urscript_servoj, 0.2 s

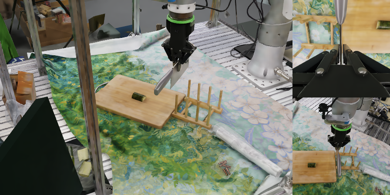R joints 17 -7 2 115 0 32 -17, 518 64 202, -1 0 -100, 58 -82 0, 5. Camera 1102 989 845, -36 -73 -58, -90 44 0
servoj([0.2920, -0.1164, 0.0397, 2.0112, 0.0006, 0.5540, -0.2891])
rq_move(242)

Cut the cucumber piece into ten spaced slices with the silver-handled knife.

servoj([0.2409, -0.2168, -0.0153, 1.9789, 0.0061, 0.6282, -0.3712])
rq_move(255)
